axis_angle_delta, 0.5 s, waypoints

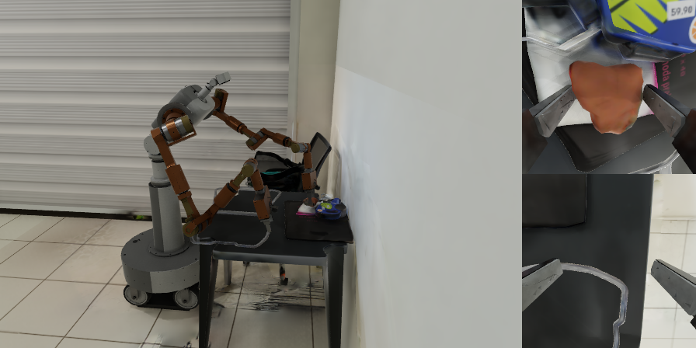R 430 -462 99, 27 0 -96, 0 -100 -1, 84. L 622 -90 55, 13 -27 -95, -24 -94 23, 64. Camera 531 -1775 809, -10 93 -34, 99 11 0

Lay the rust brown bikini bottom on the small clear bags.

right position: 0.0 0.0 0.0; rotation: -0.06 0.85 0.52 0.1
left position: 0.0 0.4 -0.4; rotation: 0.46 0.81 0.37 0.9; gripper: 8.4
